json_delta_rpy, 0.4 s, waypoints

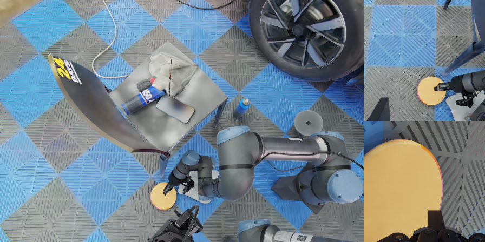R 457 277 96, -8 70 -71, -9 70 71, 0. L 370 299 756, 49 3 -87, 3 -100 -2, 88. Camera 400 207 1383, 22 -21 -95, -70 -72 0

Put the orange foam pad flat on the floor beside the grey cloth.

{"right": {"position": {"x": 0.2, "y": 0.2, "z": -5.8}, "rotation": {"roll": -0.2, "pitch": 0.1, "yaw": -0.4}, "grip": 0.32}}
